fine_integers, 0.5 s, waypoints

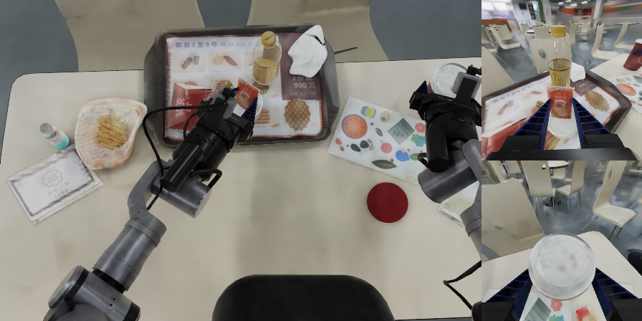R 562 -426 86, 82 -23 -52, -27 -96 0, 90. L 551 11 84, 81 -50 -31, -52 -85 0, 45. Camera 138 24 1134, 25 0 -97, -1 -100 0
56162,-42640,8569,26074,-3630,14588,9023,55057,1058,8448,22269,-6335,16135,4473

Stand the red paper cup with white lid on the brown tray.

56325,-42766,8444,26093,-3606,14530,7992,55057,1068,8489,22203,-6419,16086,6006
